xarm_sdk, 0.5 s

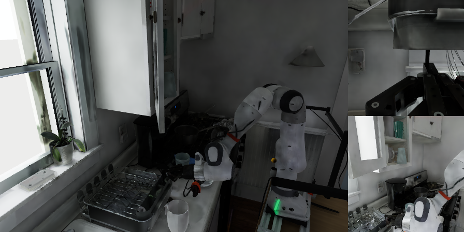R 527 391 189, 94 20 -26, -21 98 1, 3. Camera -2 1187 879, 47 -80 -37, -86 -51 0
arm.set_servo_cartesian([526.9, 391.4, 189.3, 178.1, 74.9, -169.9])
arm.set_gripper_position(26)

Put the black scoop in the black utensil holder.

arm.set_servo_cartesian([525.5, 394.3, 175.3, 179.7, 75.8, -168.7])
arm.set_gripper_position(0)
